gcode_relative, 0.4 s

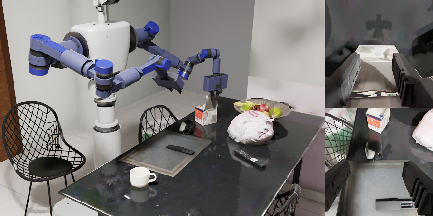R 359 161 314, 0 72 -70, 100 1 0, 49. L 424 504 181, 0 0 -100, -43 -90 0, 29. Camera 1347 -1410 891, -53 78 -34, 83 56 0

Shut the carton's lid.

T1 G91 G1 X0.0 Y0.0 Z0.0 A0.0 B0.0 C0.0 S49.7
T2 G91 G1 X-16.8 Y8.0 Z-0.3 A0.0 B0.0 C0.0 S30.4
